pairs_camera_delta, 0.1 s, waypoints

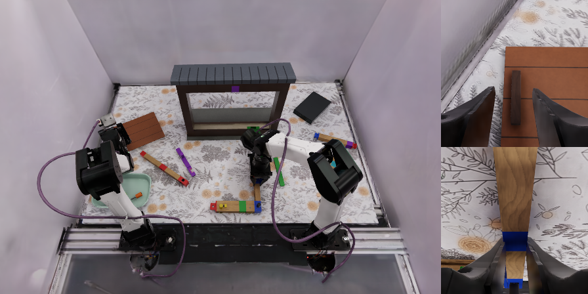R 143 136 992, -3 51 86, 100 2 3, 20. L -443 -55 1076, -44 -60 67, 89 -41 22, 39. Camera 949, -2 -51 -86

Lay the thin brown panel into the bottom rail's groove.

R: position x=-1 y=+0 z=+0 rotation rx=-0.2 ry=+0.4 rz=+0.0 grip=-20 | L: position x=-5 y=+0 z=+19 rotation rx=-0.2 ry=+0.4 rz=-0.2
